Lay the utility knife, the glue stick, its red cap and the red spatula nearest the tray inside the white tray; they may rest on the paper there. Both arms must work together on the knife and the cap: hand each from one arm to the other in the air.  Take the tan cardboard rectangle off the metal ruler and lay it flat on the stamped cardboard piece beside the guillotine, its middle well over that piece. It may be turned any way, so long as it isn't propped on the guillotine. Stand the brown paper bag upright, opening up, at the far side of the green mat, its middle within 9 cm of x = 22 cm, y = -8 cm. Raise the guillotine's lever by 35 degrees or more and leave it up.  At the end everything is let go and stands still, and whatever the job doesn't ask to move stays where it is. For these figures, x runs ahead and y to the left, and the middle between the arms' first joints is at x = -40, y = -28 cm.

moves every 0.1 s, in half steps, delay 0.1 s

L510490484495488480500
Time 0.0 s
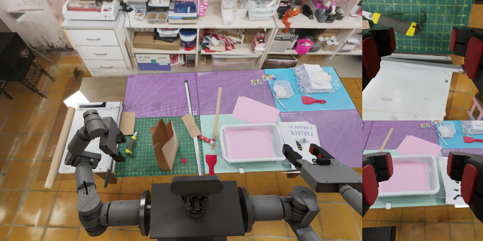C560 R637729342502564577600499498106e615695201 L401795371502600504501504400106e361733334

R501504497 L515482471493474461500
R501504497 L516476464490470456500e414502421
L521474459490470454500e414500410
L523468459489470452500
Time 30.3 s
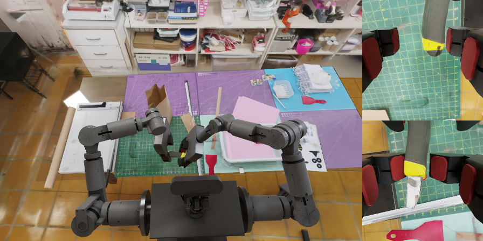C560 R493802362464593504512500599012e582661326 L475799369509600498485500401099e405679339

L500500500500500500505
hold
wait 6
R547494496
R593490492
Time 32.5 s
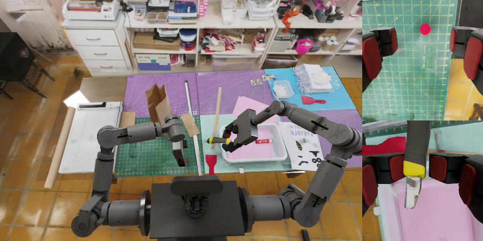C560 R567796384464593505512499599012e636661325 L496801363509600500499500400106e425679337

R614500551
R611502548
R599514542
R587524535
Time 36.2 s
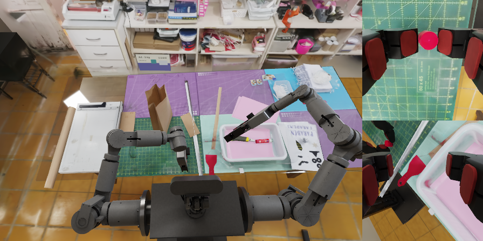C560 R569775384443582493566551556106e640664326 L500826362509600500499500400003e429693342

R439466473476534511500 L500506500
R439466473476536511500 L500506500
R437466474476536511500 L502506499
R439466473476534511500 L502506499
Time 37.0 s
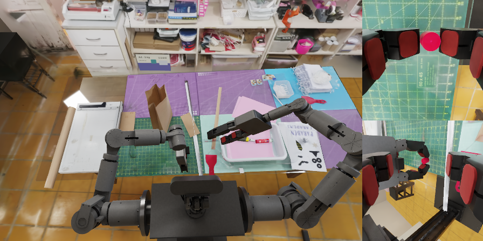C560 R544761372429570498570571501106e641655315 L498819362509600500499500400003e426691342

L490434502
L491434500
L496462500
L500490500
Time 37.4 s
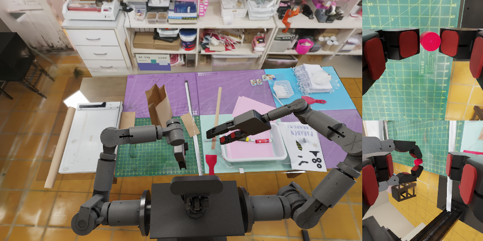C560 R544762373429570499570571501106e640655314 L497807363509600500499500400003e422686341

hold
hold
R458494495 L483472506501500478498
R415488489 L465444510501500455498
R401486487 L459434511502500448498
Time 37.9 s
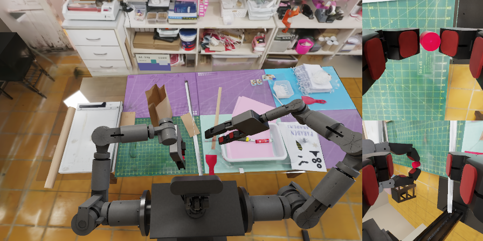C560 R539762373429571499571571500106e638654314 L494804362519598499499500400003e410686341

R401486487 L461430516502500448498
R404486488 L458432519502498448498
R402488484 L457436516500498449498
R400488485 L456436514500498447498
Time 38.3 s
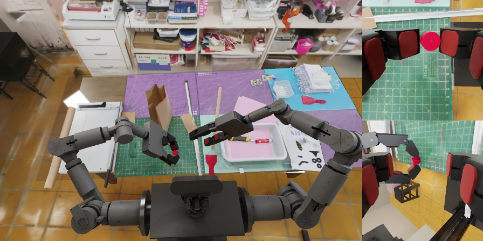C560 R515758369429571499571571500106e625650316 L485788365558581501499502400003e363699331

R400488485 L457436511500498447498
R443492491 L472466506499498470498
R484498499 L492492502498498492498
L500502500
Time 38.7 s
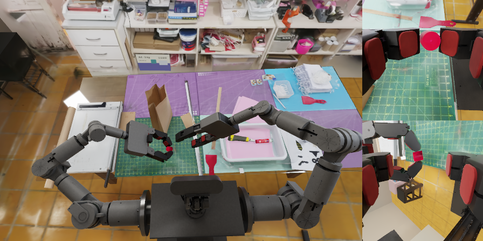C560 R502755367429570499570571501106e616649317 L480780367576565501500502400003e346712318

hold
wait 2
R469524495
R439546489
R430556491
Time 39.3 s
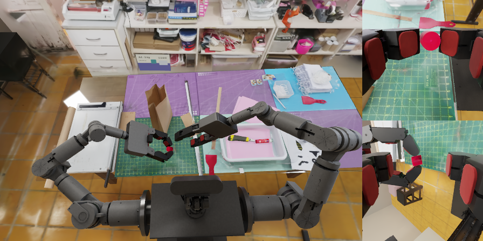C560 R499759367429571500571571500106e614650319 L480780367576565501500502400003e346712318

R432554492
R440556495
R446554497
R458544500
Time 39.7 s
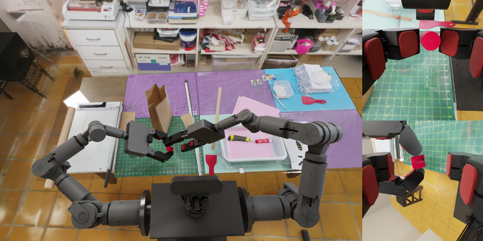C560 R484772365429571499571571500106e606655327 L480780367576565501500502400003e346712318

R464534499
R479518499500498500460
R493506499500500500460
R498502501500500500460
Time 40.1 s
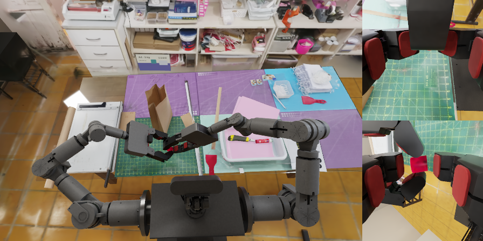C560 R479776365429570498570571501060e602659331 L480780366576565501500502400003e346712318

R498502501500500500460
R496504500500502500471
R496504500500502500492
R496504500 L497504499
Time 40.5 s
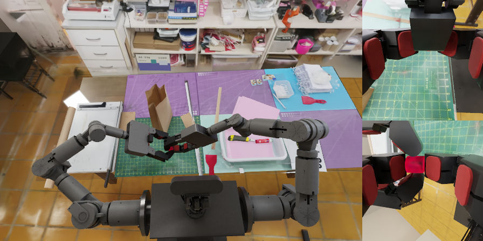C560 R478778364429571498571571501009e601660331 L481778366576564501500502400003e346712318

R494504501 L497502499
R496504502
R496504502
R498502501
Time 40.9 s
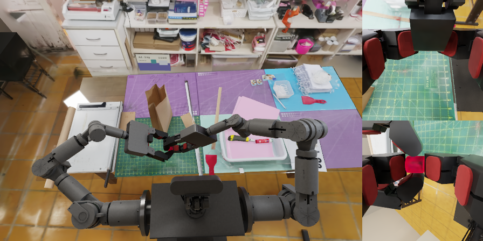C560 R478778364429571499571571502008e601660331 L480779367576565501500502400003e346712318

hold
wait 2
L500500500500500500540
L500500500500500500540
L500500500500500500540
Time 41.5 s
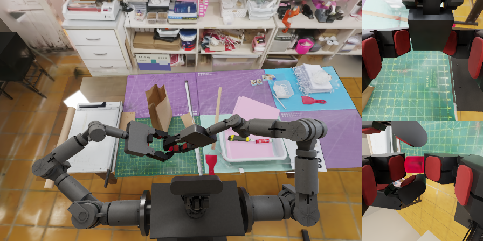C560 R478779365429571499571571501007e601660331 L480779366576565501500502400040e346712318

L500498500500500500540
L500498500500500500540
L500500500500500500528
L500500500500500500515
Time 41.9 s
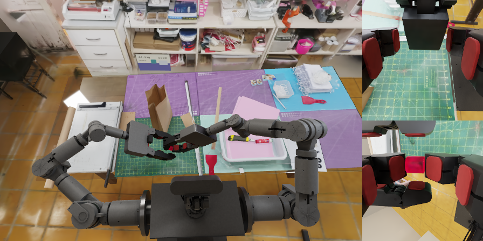C560 R477779365429571499571571501006e601660331 L480779366576565501499502400099e346712318

hold
hold
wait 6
R538474502
R576450502499500498497
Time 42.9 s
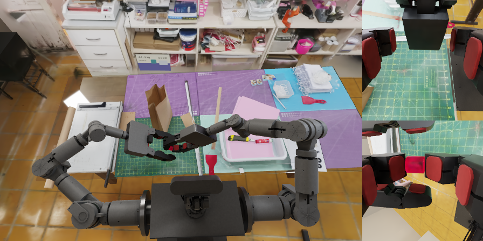C560 R479777365429571499571571501006e602659330 L480779366576565501499502400106e346712318

R597460504500500491497
R607476507501500488497
R617498509500500487497
R622514507499500483497
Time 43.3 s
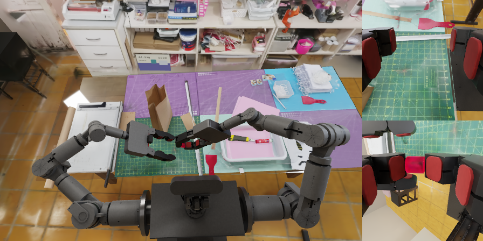C560 R499771366433575499575567501005e610652322 L480779366576565501499502400106e346712318

R628522509500500480497
R628524509501498479497
R628526509501498479497
R628526509500500482497
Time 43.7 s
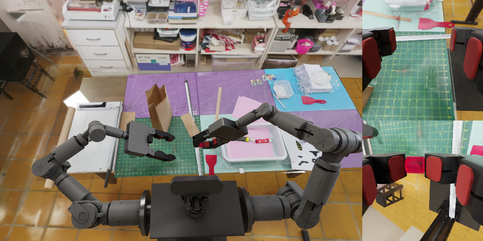C560 R526776368445583499583555501005e614649316 L480779366576565501499502400106e346712318

R630524510500500482497
R630524510500500480497e507494486
R628526509500500480497e501496488
R628526509501500479497
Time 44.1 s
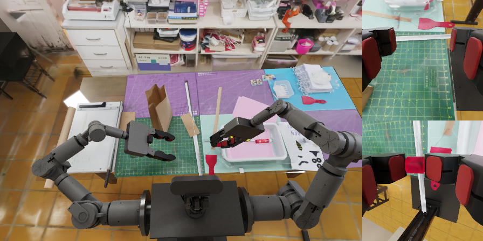C560 R553781370457590499590543501005e618648313 L480779366576565501499502400106e346712318

R625526508501500479497
R630526510500500480497
R630526510500500482497
R628526509500500482497
